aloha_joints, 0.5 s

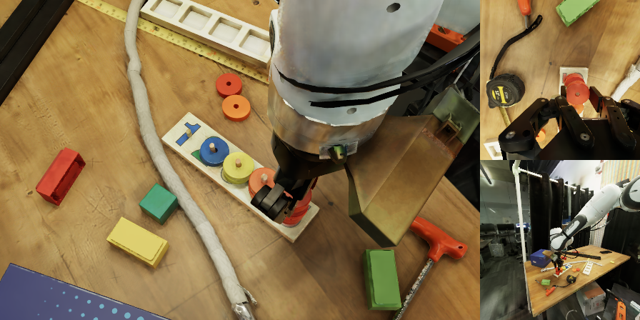R joints 13 15 -2 -119 -1 135 100, 572 114 71, 0 0 -100, 100 4 0, 35. Camera 763 201 546, -34 -30 -89, -66 75 0
[0.231, 0.268, -0.031, -2.085, -0.021, 2.363, 1.747, 0.44]

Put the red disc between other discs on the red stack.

[0.231, 0.290, -0.030, -2.099, -0.021, 2.400, 1.748, 0.30]
